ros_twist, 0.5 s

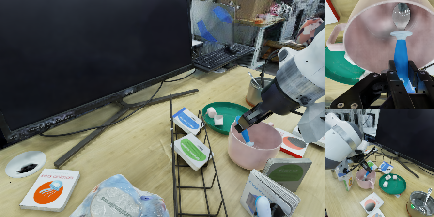R 504 28 99, 47 -9 -88, 18 98 -1, 23. Camera 351 502 432, 57 -62 -54, -72 -69 3

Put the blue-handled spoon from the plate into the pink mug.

twist: {linear: {x: 0.000, y: 0.000, z: 0.001}, angular: {x: 0.00, y: 0.00, z: 0.00}}
gripper: {position: 0.000}
